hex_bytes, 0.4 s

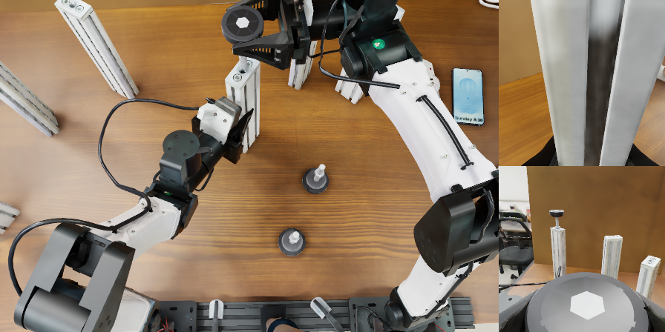R -25 496 361, -99 -1 -15, -15 -2 99, 57. L -25 734 353, 55 19 81, 83 0 -56, 30. Camera 911, -2 95 31, 100 2 0

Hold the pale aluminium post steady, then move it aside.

80380580080A7EF80A89E800800800800800800D98
